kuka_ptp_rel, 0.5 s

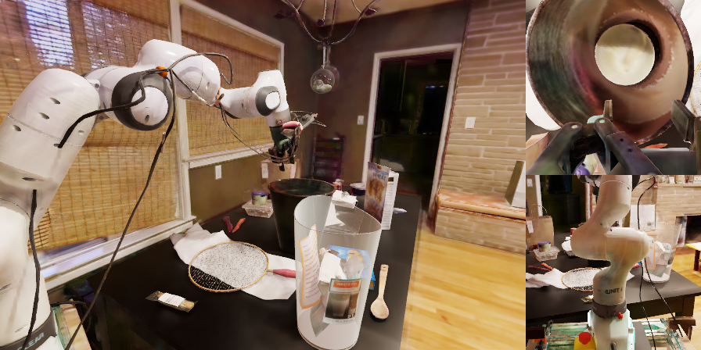R joints -17 32 23 -71 -15 119 -82, 791 -5 371, 31 0 -95, -95 0 -31, 60. Camera 39 -619 553, 69 69 -22, 70 -71 0

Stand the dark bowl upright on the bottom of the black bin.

PTP_REL {A1 0.17, A2 -0.11, A3 -0.21, A4 -0.21, A5 0.12, A6 0.08, A7 -0.03}
